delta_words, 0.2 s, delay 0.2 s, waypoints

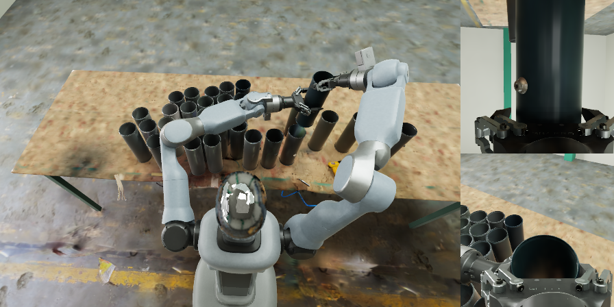R 354 677 752, -34 67 66, 89 0 46, 87. L 380 766 750, 99 2 14, -14 -6 99, 103. Camera 1224, -1 85 53, 100 1 0

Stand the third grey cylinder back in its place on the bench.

R left 1 up 4 tipaway 1 close 41 L left 2 down 2 tipnear 1 open 1
